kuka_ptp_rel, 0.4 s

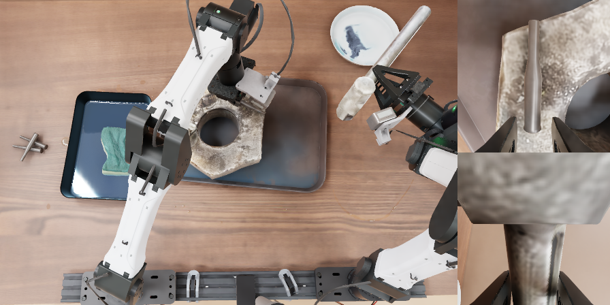R joints -26 103 39 66 -71 -88, 406 -268 216, 71 70 2, -2 -1 100, 31. L joints -27 144 140 -87 12 93, 411 9 104, -12 -18 -98, -87 49 2, 25. Camera 28 40 913, 30 -1 -95, -2 -100 1

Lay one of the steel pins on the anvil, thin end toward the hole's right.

R: PTP_REL {A1 1.22, A2 -0.61, A3 -0.28, A4 -0.63, A5 1.06, A6 -0.22}
R: GRIP(0.0)
L: PTP_REL {A1 0.27, A2 -2.53, A3 -3.12, A4 1.76, A5 1.75, A6 -30.37}
L: GRIP(42.4)
